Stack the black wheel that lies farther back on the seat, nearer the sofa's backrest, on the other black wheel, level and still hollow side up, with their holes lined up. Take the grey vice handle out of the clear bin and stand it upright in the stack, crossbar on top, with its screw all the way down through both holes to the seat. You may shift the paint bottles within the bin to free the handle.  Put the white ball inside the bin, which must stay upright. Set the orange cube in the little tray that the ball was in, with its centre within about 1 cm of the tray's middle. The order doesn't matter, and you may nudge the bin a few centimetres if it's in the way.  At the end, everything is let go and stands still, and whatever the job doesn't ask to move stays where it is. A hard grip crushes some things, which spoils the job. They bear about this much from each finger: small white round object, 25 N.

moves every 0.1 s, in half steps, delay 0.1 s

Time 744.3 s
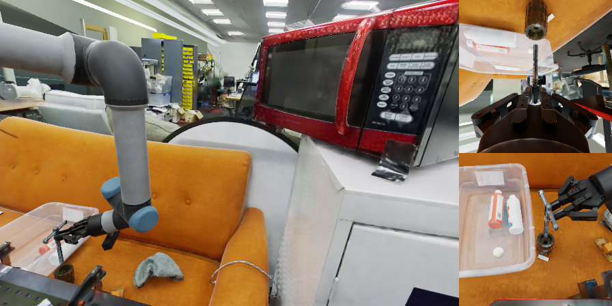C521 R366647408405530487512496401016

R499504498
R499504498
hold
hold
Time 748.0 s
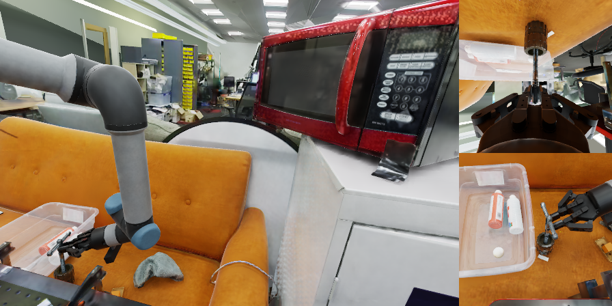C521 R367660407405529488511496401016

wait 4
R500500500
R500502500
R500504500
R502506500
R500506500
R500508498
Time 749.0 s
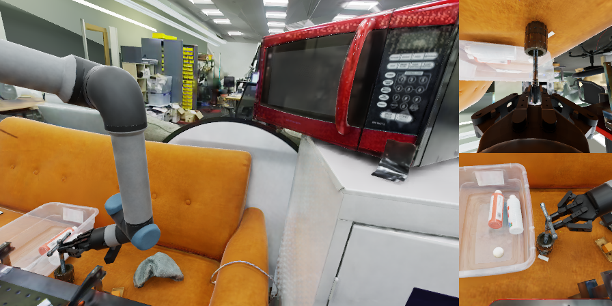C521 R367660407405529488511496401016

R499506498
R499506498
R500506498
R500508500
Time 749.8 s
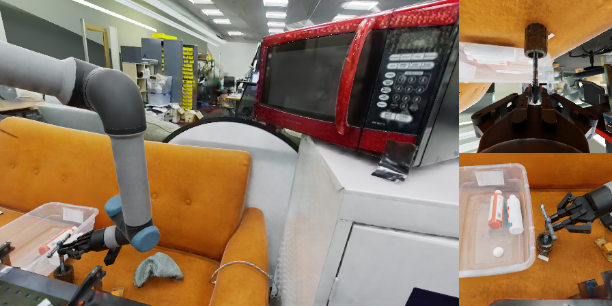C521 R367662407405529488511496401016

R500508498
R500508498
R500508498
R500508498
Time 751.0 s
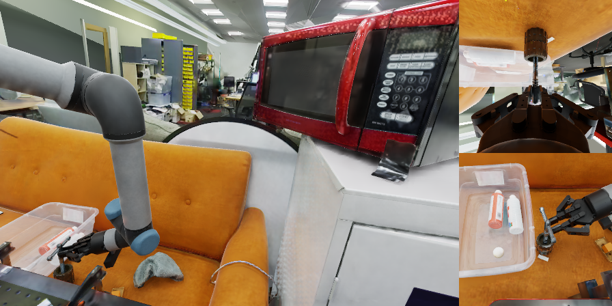C521 R367665407405529488511496401016

R500508500
R500506500
R500506500
R500506500
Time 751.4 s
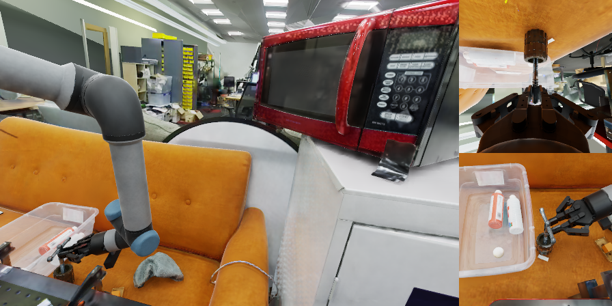C521 R367665407405529488511496401016

R500504500
R502504500
hold
hold
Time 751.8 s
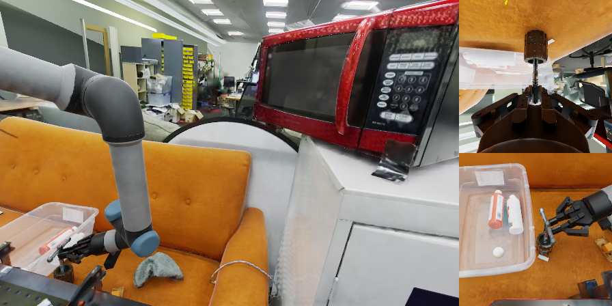C521 R367666407405529488511496401016

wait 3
R500500498
R499502498
hold
hold
R500502498
R500502498
R500504498
hold
hold
R502504500
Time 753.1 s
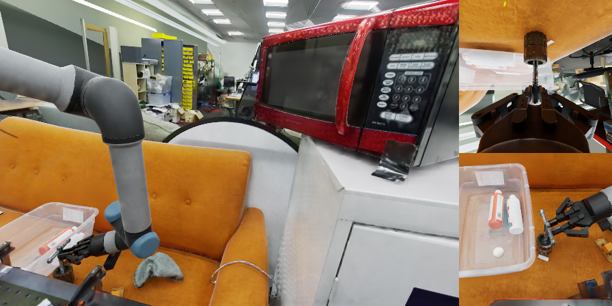C521 R366667406405529488511496401016

hold
hold
R500502502
R500502502
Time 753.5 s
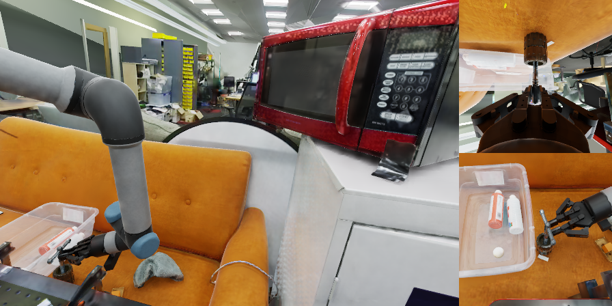C521 R367667407405529488511496401016

hold
hold
hold
hold
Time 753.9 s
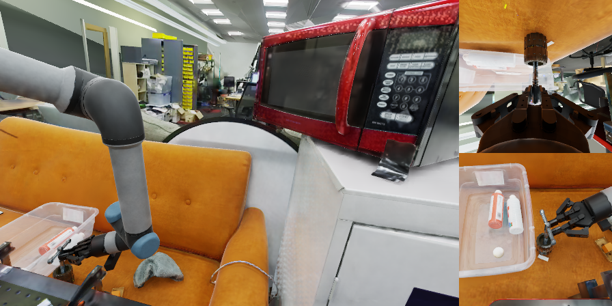C521 R367667407405528488511496401016

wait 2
R501500502
R503498505
R503496505
R505494505500500502490
R505492505
R505492505
R503492505
R501494502
R500494502
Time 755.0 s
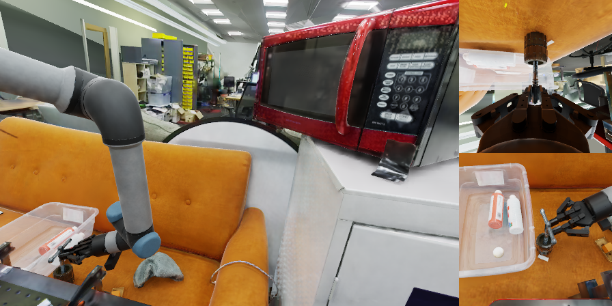C521 R367667407405527488512496401016

R500496500500500498490
R498496500
R500496502
R501496502
R501496502
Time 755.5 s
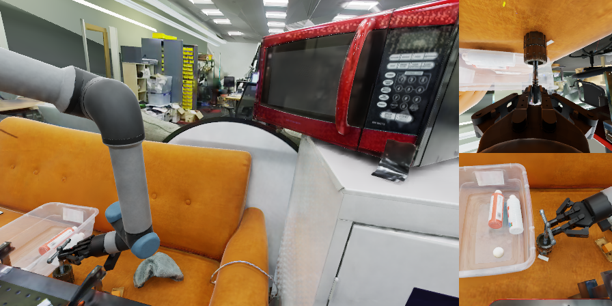C521 R367667406405528488511496401016

R501496504
R501496504
R501496502
hold
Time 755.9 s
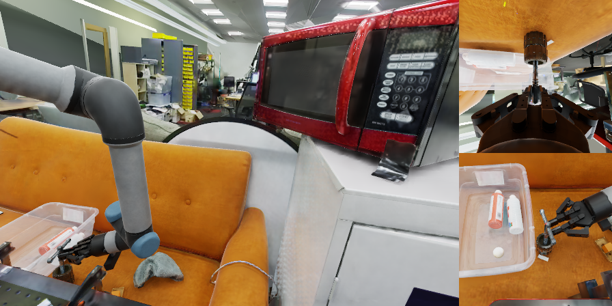C521 R367666407405528488511496401016

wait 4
R500502500
R498504500
R498504500
R498504500
R498506500
R499506498
R497506497
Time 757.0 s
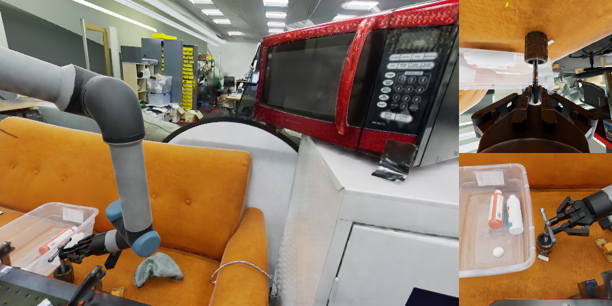C521 R367666407405528488512496401016

R497506497
R499504498
R498504500
hold
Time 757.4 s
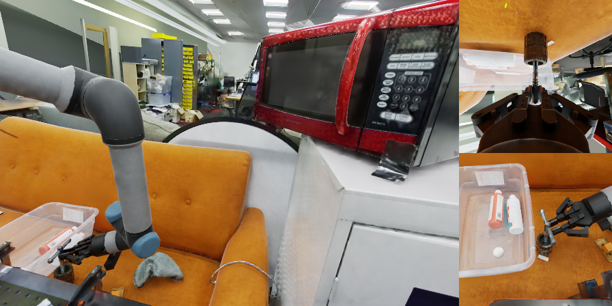C521 R367667407405528488512496401016

R500502500
hold
R502502500
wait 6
R501500502
R505498505
R505496505
R507494506
R507492506
R507490506500500500490
R505490505
R505492503
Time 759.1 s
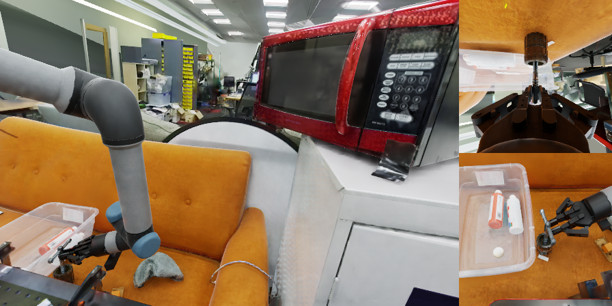C521 R367667407405528488511495401016

R503492503
R502494500
R500494500502500499490
R502496500
R501496502
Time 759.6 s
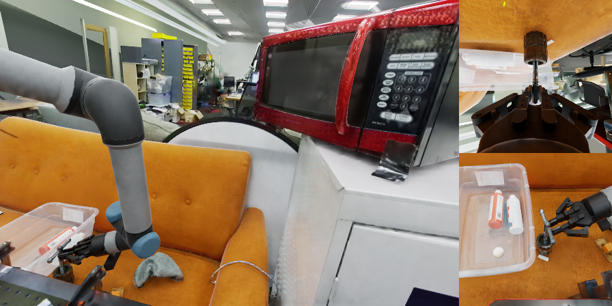C521 R366667407405528488511495401016

R503496503
R505496503
R505496505
R505496505
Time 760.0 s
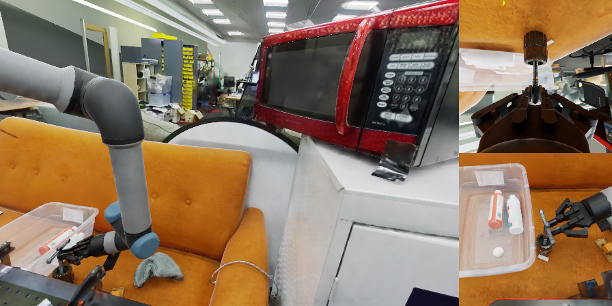C521 R366667407405528488511496401016

R505496503
R503496503
hold
hold
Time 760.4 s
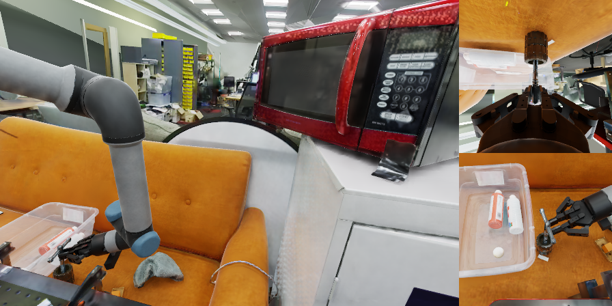C521 R367666407405528488511496401016

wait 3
R499502498
R499504496
R499504496
R499506496
R497506495
R497506495
R497506497
R497506497
R497506497
R499506498
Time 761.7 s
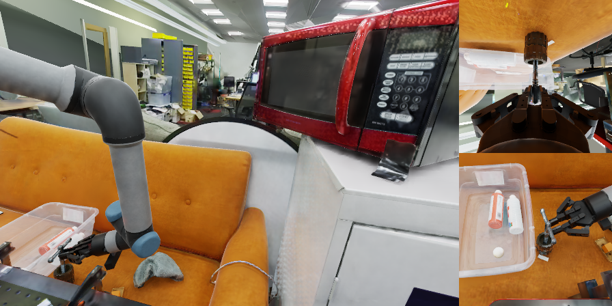C521 R367667407405528488511496401016

R499506498
R498504500
R500504500
hold
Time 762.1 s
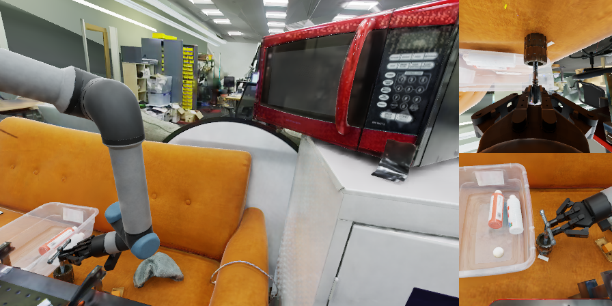C521 R367667407405528488511496401016

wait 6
R500500500
R501502502
R501502502
R501504502
R500506500
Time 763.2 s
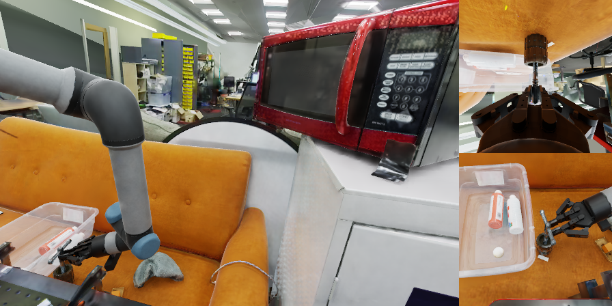C521 R367668407405528488511496401016

R498508500
R498508500
R498508500
R498508500
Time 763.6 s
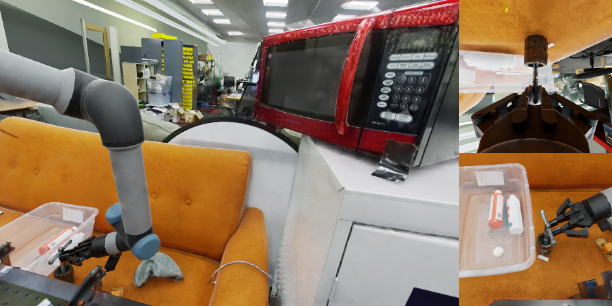C521 R367668407405528488511496401016

R498508500
R498508500
R498508500
R498508500
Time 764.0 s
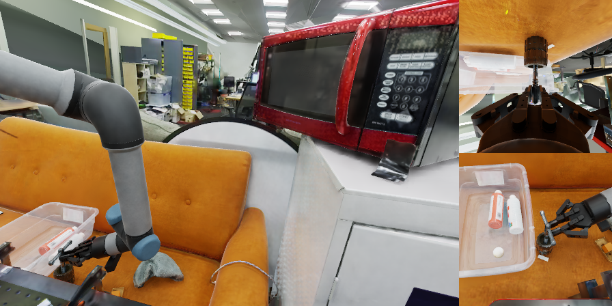C521 R367669407405528488511496401016

R498510500
R498508500
R498506500
R498504500
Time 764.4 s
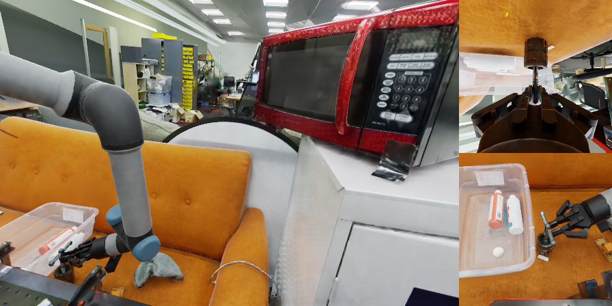C521 R367670407405528488511496401016

hold
hold
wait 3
R498500500500500500524
R498498500500500500524
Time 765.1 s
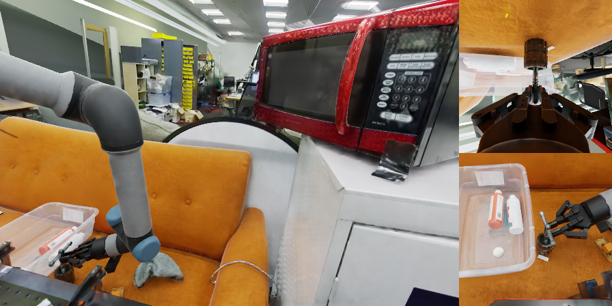C521 R367670407405528488511496401016

R510502500501500496524
R522504501500500492524
R522504501500500492521
R532502504501500486507
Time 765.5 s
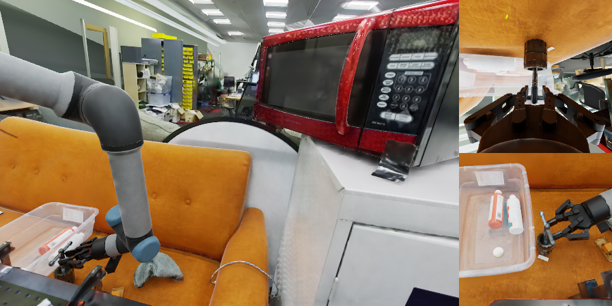C521 R368671407405530488512496401039

R540498506502502482500
R548494508504502476500
R551490509503502472500
R555478510503500470500
